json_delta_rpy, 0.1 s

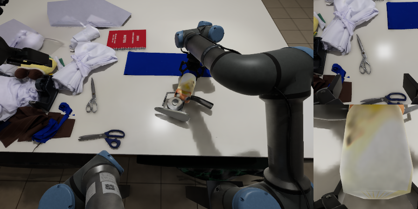R 636 -188 31, -59 20 -78, 31 95 0, 84. L 375 362 444, 51 2 -86, -1 -100 -3, 87. Camera 68 -7 765, 47 2 -88, 2 -100 -1

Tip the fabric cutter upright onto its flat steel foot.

{"right": {"position": {"x": -0.4, "y": 0.1, "z": 3.0}, "rotation": {"roll": -0.1, "pitch": -0.2, "yaw": 0.0}, "grip": 0.49}}
